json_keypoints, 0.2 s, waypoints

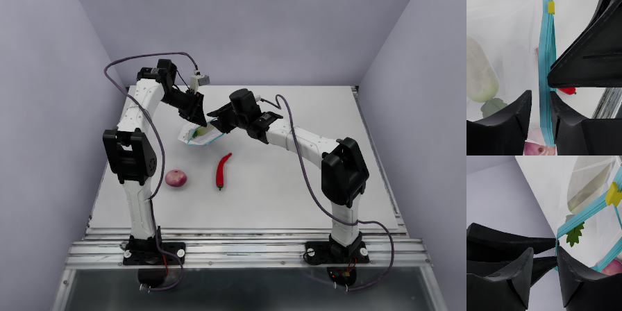R 426 113 196, 65 54 -53, -43 -31 -85, 30. L 420 148 181, 7 -75 -66, -72 -50 48, 22. Camera -117 43 856, 50 0 -86, -1 -100 0
{"right": {"points": [348.0, 47.8, 259.9, 437.1, 120.3, 217.2, 415.6, 105.1, 175.2]}, "left": {"points": [410.9, 237.9, 260.0, 404.6, 137.6, 191.1, 435.0, 158.4, 170.8]}}

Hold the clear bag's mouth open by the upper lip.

{"right": {"points": [333.8, 38.9, 268.6, 420.9, 112.4, 223.4, 398.5, 95.9, 181.4]}, "left": {"points": [411.4, 241.8, 265.7, 412.4, 145.2, 192.2, 439.0, 164.6, 176.2]}}
